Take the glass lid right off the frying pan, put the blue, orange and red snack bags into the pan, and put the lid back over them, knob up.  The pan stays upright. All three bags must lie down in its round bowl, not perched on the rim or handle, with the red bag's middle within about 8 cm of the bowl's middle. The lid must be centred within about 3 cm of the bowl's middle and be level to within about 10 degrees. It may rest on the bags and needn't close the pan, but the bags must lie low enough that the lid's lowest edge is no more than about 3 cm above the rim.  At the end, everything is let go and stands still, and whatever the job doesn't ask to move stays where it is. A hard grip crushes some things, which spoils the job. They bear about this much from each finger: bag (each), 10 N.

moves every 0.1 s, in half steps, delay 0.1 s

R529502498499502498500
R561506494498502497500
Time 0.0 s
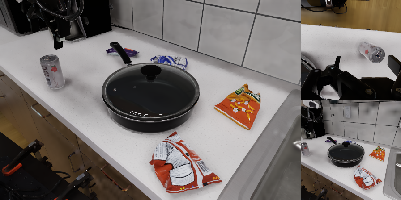C537 R436556389477597512421474556087e401451281

R588508493496502493500
R580506495498502494500
R588506500497502492500
R593506499496502491500
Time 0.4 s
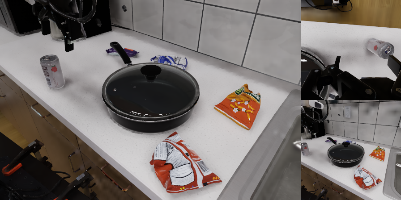C537 R444558388478597511423476559087e403450283

R604506499494502487500
R584504500495500492500
R588506500493500490500
R594506498493500490500
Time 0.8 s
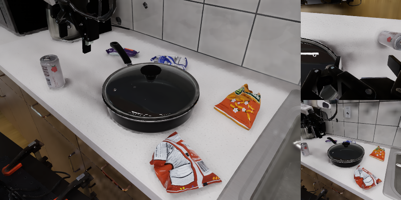C537 R455559387483598509423480561087e405449288

R608506497494502487500
R585504499495500489500
R590506499493502490500
R594506498492502488500
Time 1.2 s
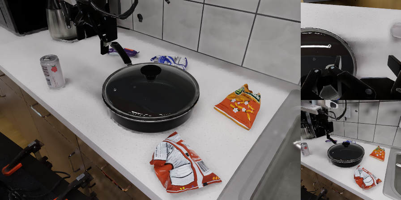C537 R467560386487599507424486563087e408448293

R608506497492502488500
R587506498493502490500
R589506497493502490500
R594508498493500490500
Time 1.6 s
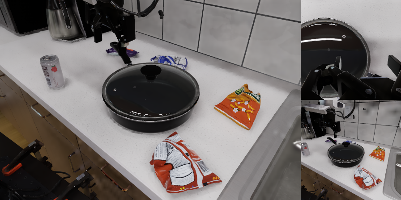C537 R478561385492600505425491565087e412448298

R602506496495502489500
R586506497495500492500
R579506496496500493500
R571504499496498493500
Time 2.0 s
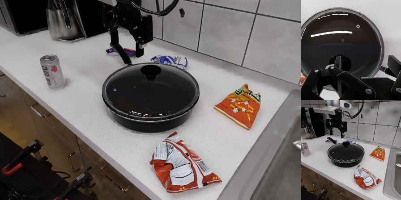C537 R489562384496600503426495567087e416448303

R567502500496498493500
R561502498497498495500
R554500498497498495500
R548500497
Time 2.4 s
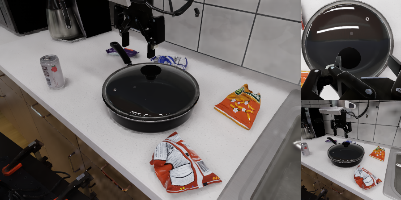C537 R496563384497600501426497567087e419448306

R544500498497498495500
R541500497
R539500498
R538500497
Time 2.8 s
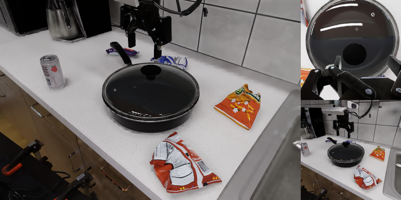C537 R500563384498600500427498568087e421449308

R534498497
R527498497
R522498497
R519498497
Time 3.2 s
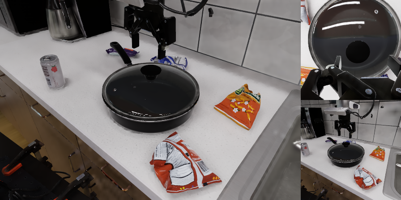C537 R502563384498600500427499568087e422449310

R519496497
R519496497
R515498497
R511500498
